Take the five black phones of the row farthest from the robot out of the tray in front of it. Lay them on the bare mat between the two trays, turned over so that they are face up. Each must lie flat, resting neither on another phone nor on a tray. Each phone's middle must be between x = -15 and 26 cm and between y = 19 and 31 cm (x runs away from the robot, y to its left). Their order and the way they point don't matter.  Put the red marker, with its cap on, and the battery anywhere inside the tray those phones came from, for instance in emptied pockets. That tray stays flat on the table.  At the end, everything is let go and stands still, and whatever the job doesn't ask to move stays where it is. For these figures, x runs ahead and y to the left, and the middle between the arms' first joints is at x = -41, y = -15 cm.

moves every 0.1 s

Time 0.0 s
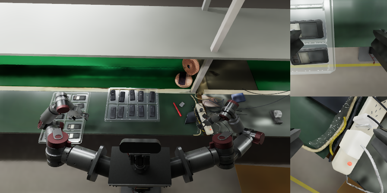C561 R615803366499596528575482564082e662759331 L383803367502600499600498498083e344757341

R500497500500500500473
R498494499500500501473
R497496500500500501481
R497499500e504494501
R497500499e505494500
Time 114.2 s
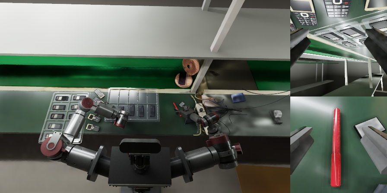C561 R576821404474572565593500538061e638790309 L406811398428558539451499413069e414732365

hold
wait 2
R499506501500501500495
R498511503500501500495
R497512503500501500489
R497510503500500500489
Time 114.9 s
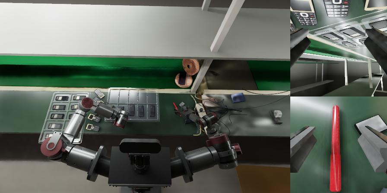C561 R576824406475572565593499537052e638791308 L406811398428558539451499413069e413732365

R498509501500500500489
R499509501500500500489
R499508500499500500489
R499506500499500500489
R499504500500500500491
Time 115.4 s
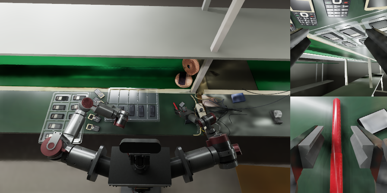C561 R575828406475572565593499537034e637791307 L406811398428558539451499413069e413732365

R500504499500500500494
R500502499500500500489
R500501500500500500489
R499500500500500500489
R500500500500500500489
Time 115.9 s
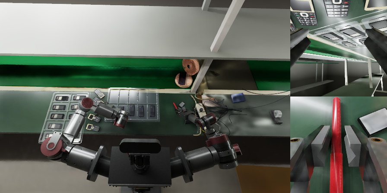C561 R575829406475572565593499537019e637791306 L406811398428558539451499413069e413732365

R500500500500500500490
R500500500500500500492
R500500500500500500493
R500500500500500500495
R500500500500500500495
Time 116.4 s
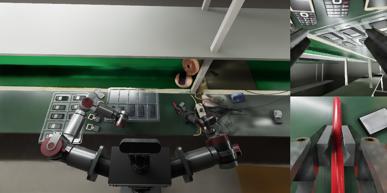C561 R575829406475572565593499537012e637791306 L406811398428558539451499413069e413732365

R500497500500500500505
R500493500
R500489500
R500487501
R500486501
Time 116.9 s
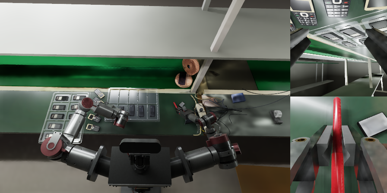C561 R575826406475572564593499537012e637791308 L406811398428558539451499413069e413732365

R500486501
R500486500
R500486501
R500492501
R500497501
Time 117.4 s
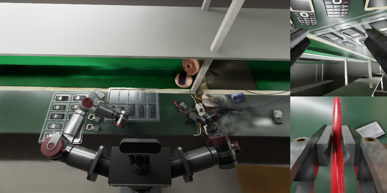C561 R575819406475572565593499537012e635791313 L406811398428558539451499413069e413732365

hold
hold
R489492504501501502500e489503504
R467474511504503507500e465509514
R449458515506505511500e446511520
R455462511505504509500e452507518
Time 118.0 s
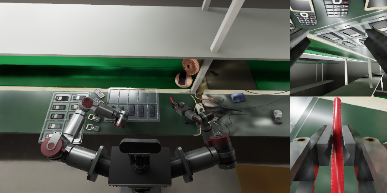C561 R563809410472566570595507532012e624793317 L406811398428558539451499413069e413732365

R477480504502501504500e476502510
R493495501
hold
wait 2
R499500502e499500500
R494501508499501502500e494500503
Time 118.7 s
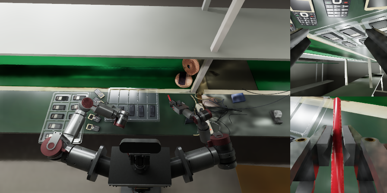C561 R559806412471565570595509531012e617793320 L406811398428558539451499413069e413732365

R487503516499502503500e486499508
R479503523498502503500e479498513
R471505527497501504500e472495518
R464504530497500504500e468493520
R458506530497500502500e464490521
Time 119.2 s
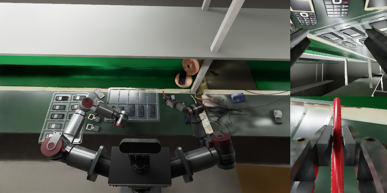C561 R546809425469567568595515528012e605791328 L406811398428558539451499413069e413732365

R451506529498499501500e461486522
R446505525498498500500e459484520
R444505521498497498500e459480519
R443503516499496497500e460478517
R445502512501495495500e462477514
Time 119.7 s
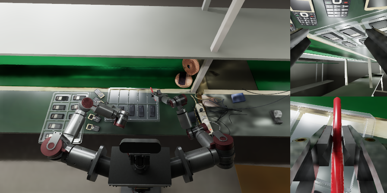C561 R523814436469570564594514530012e586783337 L406811398428558539451499413069e413732365

R449501507502494494500e465477511
R455500504502494494500e468477509
R462499502502495494500e472479507
R469499500502495494500e477481505
R477498500502496495500e483486503
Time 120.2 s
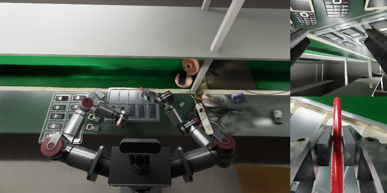C561 R501815438472572563592502539012e571773341 L406811398428558539451499413069e413732365

R487498500501498497500e490491502
R494498500e496496501
R498499500
hold
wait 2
R500506500
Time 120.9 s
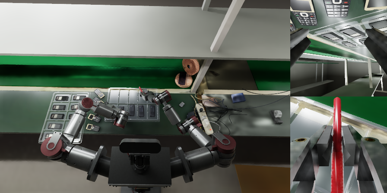C561 R499815438472572564591500541012e569770341 L406811398428558539451499413069e413732365

R500512500
R500515500
R500513499
R501513500
R501514500
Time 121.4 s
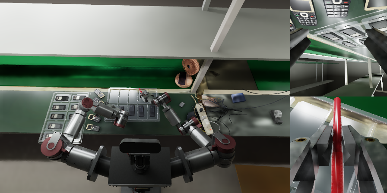C561 R498820438472572564591499541012e570772340 L406811398428558539451499413069e413732365

R501509500
R500509499
R500512500
R500511500
R501508500
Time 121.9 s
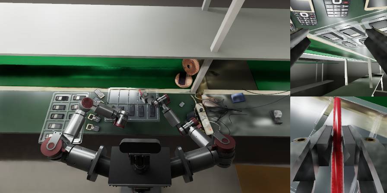C561 R498826438472572564591500541012e570773339 L406811398428558539451499413069e413732365

R500506500
R500505500
R500503500500500500514
R501501500500500500513
R501500499500500500510
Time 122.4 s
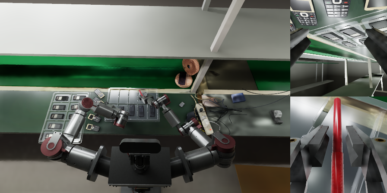C561 R498828438472572564591500541023e570774339 L406811398428558539451499413069e413732365

R500500500
hold
hold
R501495500
R500489500
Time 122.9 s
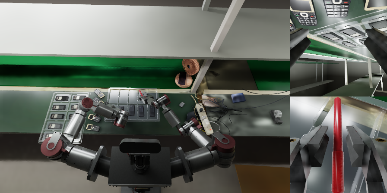C561 R499827438472572563591499541023e570774339 L406811398428558539451499413069e413732365

R500487500
R500486500
R500486500
R499486501
R499487501500500500533
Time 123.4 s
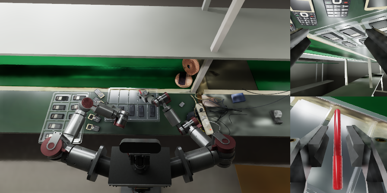C561 R499820438472572563591499541029e570772340 L406811398428558539451499413069e413732365

R500486501500500500533
R500492500500500500522
R500497500500500500505
hold
hold
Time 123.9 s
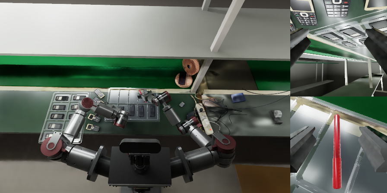C561 R499817438472572564591499541055e569771341 L406811398428558539451499413069e413732365

hold
R501500501e500501499
R505499501500499499500e501501500
R511498501499498498500e503501500
R518498502498498497500e503501500
R524498504497498497500e504501501
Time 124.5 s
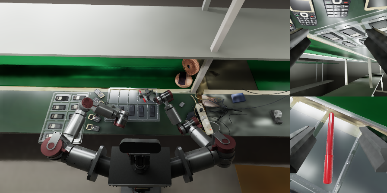C561 R503816438472574561590497544055e570771341 L406811398428558539451499413069e413732365

R529497504497497497500e506502501
R535497504497497496500e507503501
R541499503496496496500e507502501
R547500502496496496500e508502501
R551502500495496496500e510503502
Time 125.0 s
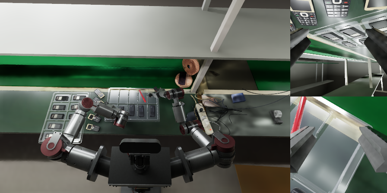C561 R524815439473580554585493553055e574772342 L406811398428558539451499413069e413732365

R554503498495495496500e510502503
R557504497495495497500e511502502
R558507493495495498500e512503502
R558508490495495499500e512503502
R558509486495495499500e513503502
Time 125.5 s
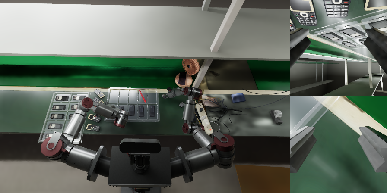C561 R550816436472585545578493563055e579773343 L406811398428558539451499413069e413732365

R555509484495496500500e513503502
R551510482496496501500e513503501
R547510481497496501500e512503501
R542509480497496501500e511503501
R536508481497497501500e511502501
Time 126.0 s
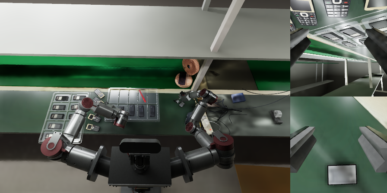C561 R576821426467587536570497571056e585775343 L406811398428558539451499413069e413732365

R531507483498498501500e509502501
R524506486499498501500e507502500
R517504489499499502500e506501500
R510502494e504501500
R504501498e502500500
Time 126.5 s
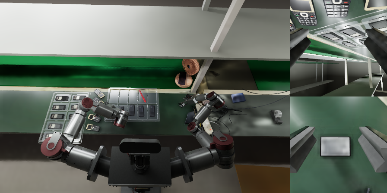C561 R585823421464587533568500573056e588776343 L406811398428558539451499413069e413732365

R502501499
hold
hold
hold
R500505499500500500508
R500510498500501500508
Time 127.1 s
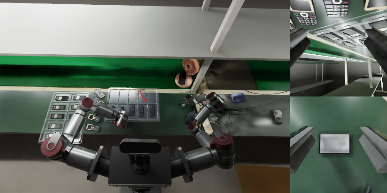C561 R586824420465588533569500573058e589776343 L406811398428558539451499413069e413732365

R500511497500501500505
R499511496
R499510497
R499509498
R500507499
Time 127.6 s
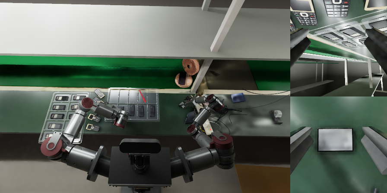C561 R586829419466587534569499572062e588779340 L406811398428558539451499413069e413732365

R500506500
R500505500
R499504500
R499502500500500500495
R500501499500500500495
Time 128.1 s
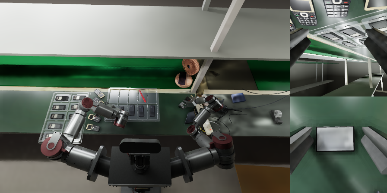C561 R586831419465587534569499572060e588779339 L406811398428558539451499413069e413732365

R500501500500500500489
R499500500500499500489
R499500500500500500489
R500500500500500500489
R500500500500500500489
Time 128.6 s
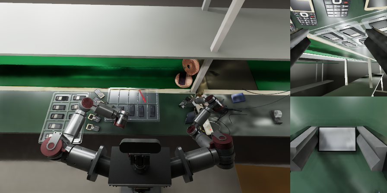C561 R586831419465587534569499572050e588779339 L406811398428558539451499413069e413732365

R501500500500500500495
R501501500500500500495
R500497500500500500495
R500493500500500500505
R500490500
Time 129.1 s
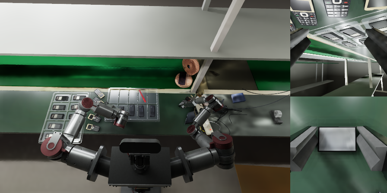C561 R585829419465587534569500573050e588779340 L406811398428558539451499413069e413732365

R500487500
R501486500
R501486501
R500487501
R501486501
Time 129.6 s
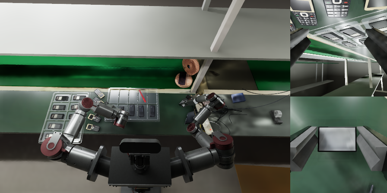C561 R585823419465587534569500573050e588777342 L406811398428558539451499413069e413732365

R501492500
R501497501
hold
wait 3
R496499503e499499501
R484496511501499499500e497498501
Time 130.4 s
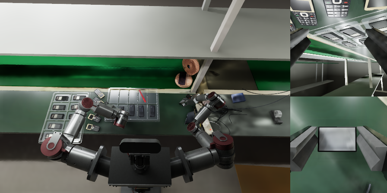C561 R584821420465587534569500572050e588776343 L406811398428558539451499413069e413732365

R467492520503498499500e494497501
R451489526504498500500e492497501
R437489527505498501500e491496502
R427491524505497501500e490496501
R422495518503498502500e490495502
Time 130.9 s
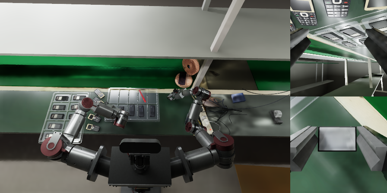C561 R555817433464585539569496573050e584774344 L406811398428558539451499413069e413732365

R423499511502499502500e490495503
R429504505501500502500e491496502
R438509500500500502500e493496502
R451511497499501502500e494497502
R466510496e496498501
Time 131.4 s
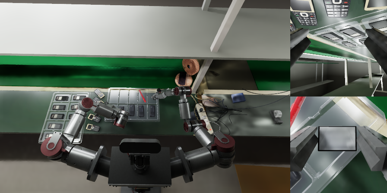C561 R524821434462583540570499571050e580772345 L406811398428558539451499413069e413732365

R480506497500500501500e497499500
R492502499e499500500
R498500500
hold
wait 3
R500506500
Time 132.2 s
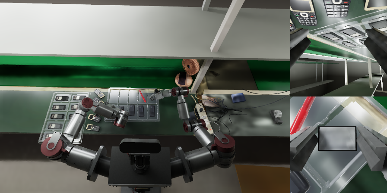C561 R520822434461583540570499571050e580772345 L406811398428558539451499413069e413732365

R500512500
R500515499
R500514499
R500511499
R500509500
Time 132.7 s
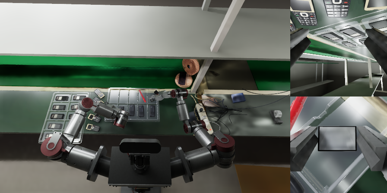C561 R520828434461583540571499571050e580774344 L406811398428558539451499413069e413732365

R500506500
R500504500
R500503499500500500514
R500501499500500500509
R500501500500500500506
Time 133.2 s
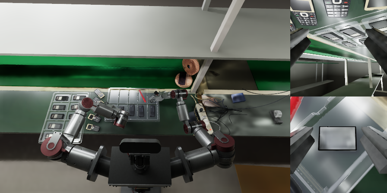C561 R520830434461583540571499571060e580774343 L406811398428558539451499413069e413732365

hold
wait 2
R500494500
R500489500
R500486500
R500487500
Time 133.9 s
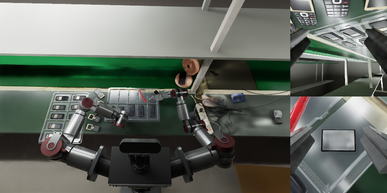C561 R520826434460583540570500571060e580774344 L406811398428558539451499413069e413732365

R500486501
R500486501
R500486501
R500487501
R500486501500500500510
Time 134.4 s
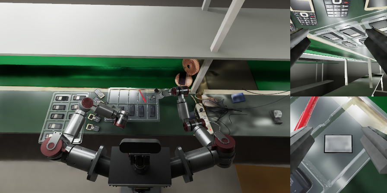C561 R520819434461583539570500571061e579771346 L406811398428558539451499413069e413732365

R500486500500500500510
R500486501500500500508
R500486501
R500486501
R500486501
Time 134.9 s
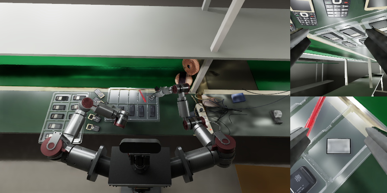C561 R520813434461583539570500571068e579768348 L406811398428558539451499413069e413732365

R500492500
R500497501
hold
hold
hold
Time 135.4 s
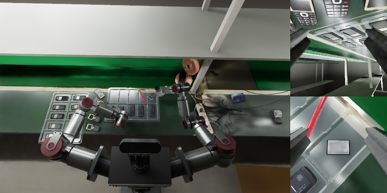C561 R520810434460583540570500571068e578768349 L406811398428558539451499413069e413732365

hold
hold
hold
hold
hold
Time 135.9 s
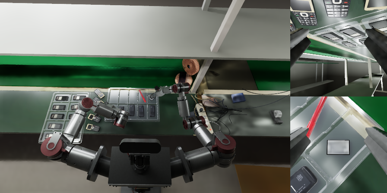C561 R520810434460583539570500571068e578768349 L406811398428558539451499413069e413732365

hold
hold
hold
hold
